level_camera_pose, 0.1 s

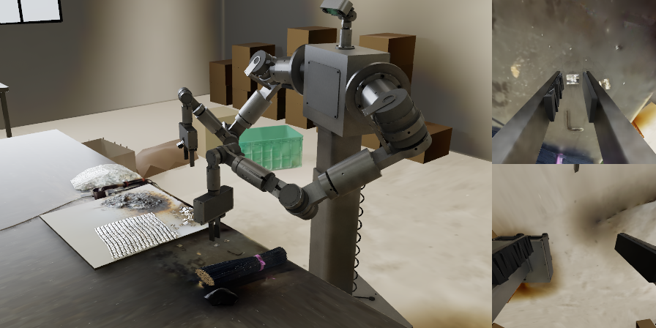R -267 807 2262, 0 100 1, -36 -1 93, 96. L -112 868 1631, 0 100 0, 60 0 80, 21. Camera 877, 0 34 94, 100 0 0
R433702815500600501464499593096 L472717658500600500560500580021

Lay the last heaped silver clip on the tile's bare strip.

L472718657500600500560500580021
